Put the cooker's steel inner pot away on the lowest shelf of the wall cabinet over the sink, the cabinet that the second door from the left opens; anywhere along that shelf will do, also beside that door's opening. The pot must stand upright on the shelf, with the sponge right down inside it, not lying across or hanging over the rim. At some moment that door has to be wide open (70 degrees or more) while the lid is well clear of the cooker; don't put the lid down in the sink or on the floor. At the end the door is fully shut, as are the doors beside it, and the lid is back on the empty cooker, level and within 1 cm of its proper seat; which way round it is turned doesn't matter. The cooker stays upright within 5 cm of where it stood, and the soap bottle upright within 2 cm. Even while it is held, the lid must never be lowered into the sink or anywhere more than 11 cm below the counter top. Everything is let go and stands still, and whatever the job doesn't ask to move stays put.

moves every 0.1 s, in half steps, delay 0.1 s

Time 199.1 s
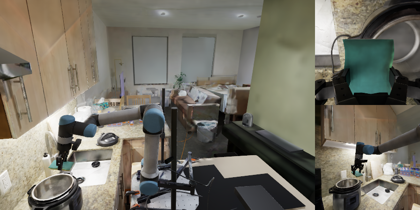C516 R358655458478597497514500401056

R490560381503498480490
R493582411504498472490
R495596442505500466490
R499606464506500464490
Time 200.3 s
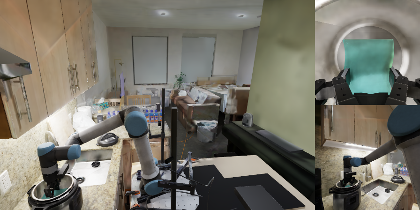C516 R356689439500600500514500401056

R505570496
R505546496
R504526499
R504514499
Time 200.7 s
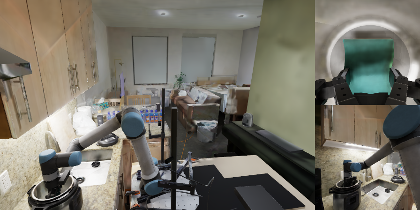C516 R356698439500600500514500401056

R504508499
R503502498
hold
hold
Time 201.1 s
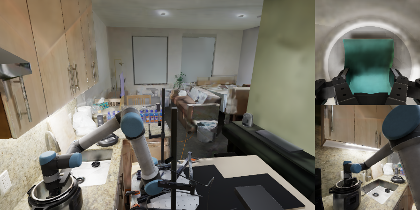C516 R357699439500600500514500401056

R500496500
R498496501
R498496501
R498496501
R497496500
R497496500
R498496501
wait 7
R500502500500500500524
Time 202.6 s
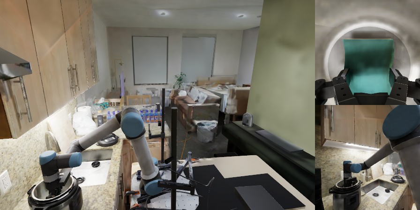C516 R357699439500600500514500401056

R500500500500500500524
R500500500500500500524
R500500500500500500524
R500476500500500500518
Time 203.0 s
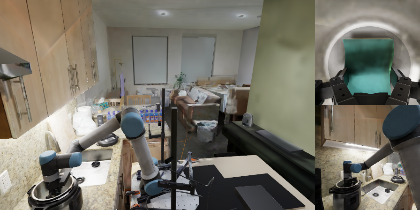C516 R357699439500600500514500401069

R500450500
R500414500
R500382500
R500362500
